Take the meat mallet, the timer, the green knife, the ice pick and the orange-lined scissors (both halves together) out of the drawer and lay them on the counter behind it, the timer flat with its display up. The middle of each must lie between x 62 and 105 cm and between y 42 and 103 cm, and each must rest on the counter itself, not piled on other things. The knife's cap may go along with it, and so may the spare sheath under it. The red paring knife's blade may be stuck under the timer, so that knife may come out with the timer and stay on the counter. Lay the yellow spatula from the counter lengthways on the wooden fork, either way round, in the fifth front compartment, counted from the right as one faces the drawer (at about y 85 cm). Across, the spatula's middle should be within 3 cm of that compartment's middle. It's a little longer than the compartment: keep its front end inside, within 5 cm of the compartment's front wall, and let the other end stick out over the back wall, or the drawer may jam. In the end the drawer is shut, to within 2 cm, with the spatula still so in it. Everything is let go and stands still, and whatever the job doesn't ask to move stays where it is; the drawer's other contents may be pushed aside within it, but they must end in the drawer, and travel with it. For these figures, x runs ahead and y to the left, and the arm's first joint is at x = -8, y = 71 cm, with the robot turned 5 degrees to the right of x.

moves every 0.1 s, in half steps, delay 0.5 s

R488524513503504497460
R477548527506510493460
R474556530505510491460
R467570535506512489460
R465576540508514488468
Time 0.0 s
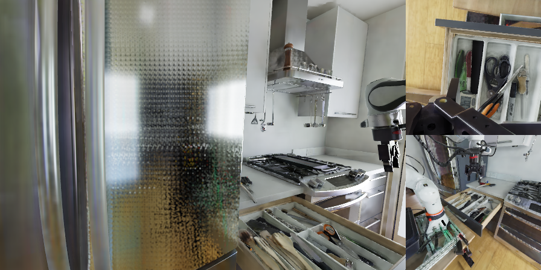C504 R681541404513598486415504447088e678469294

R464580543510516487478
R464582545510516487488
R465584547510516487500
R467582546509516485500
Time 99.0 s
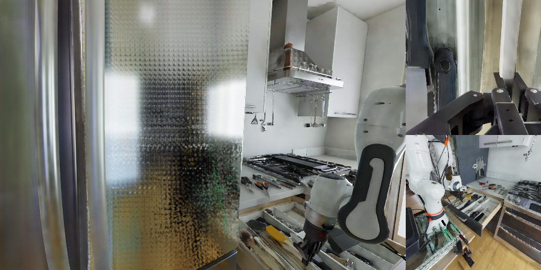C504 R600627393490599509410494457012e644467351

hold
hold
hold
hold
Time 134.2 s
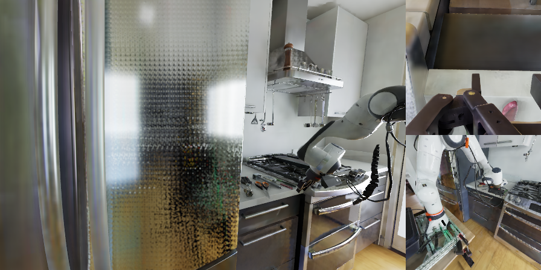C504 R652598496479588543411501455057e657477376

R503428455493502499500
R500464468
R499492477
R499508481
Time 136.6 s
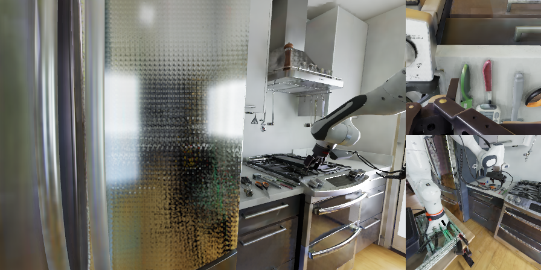C504 R654566483483593534410500456088e663464351

hold
hold
hold
hold
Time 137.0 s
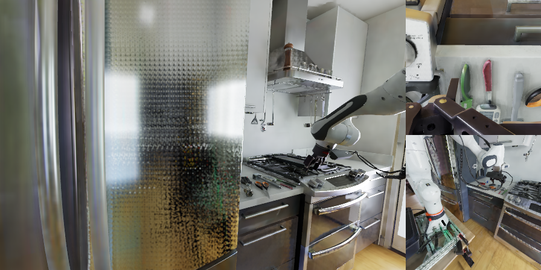C504 R654566483483593534410500456088e663464351

hold
hold
hold
hold
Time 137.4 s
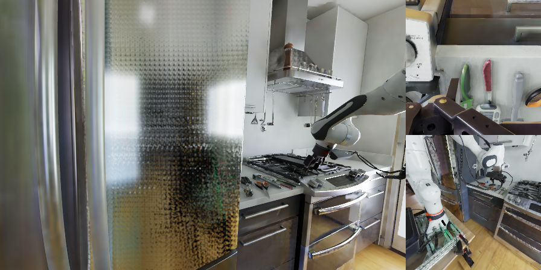C504 R654566483483593534410500456088e663464351

done
